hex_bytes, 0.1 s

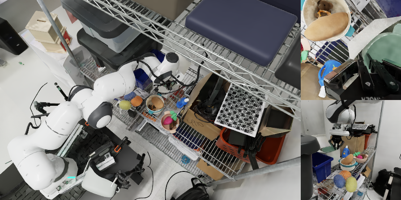R 93 1127 670, -1 99 10, -11 -11 99, 15. Camera 1251, -2 89 45, 100 2 0

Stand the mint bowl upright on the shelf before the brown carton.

800800800800800800D65
